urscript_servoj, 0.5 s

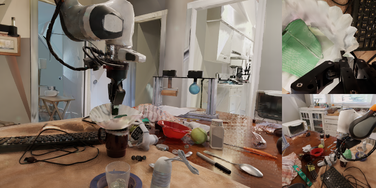R joints 3 14 10 -129 5 146 27, 543 139 131, 4 12 -99, 33 94 12, 7. Camera 173 -394 249, 67 73 -9, 74 -67 4
servoj([0.0482, 0.2389, 0.1719, -2.2437, 0.0861, 2.5451, 0.4768])
rq_move(234)

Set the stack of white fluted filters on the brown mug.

servoj([0.0609, 0.2351, 0.1595, -2.2490, 0.0802, 2.5480, 0.4858])
rq_move(255)
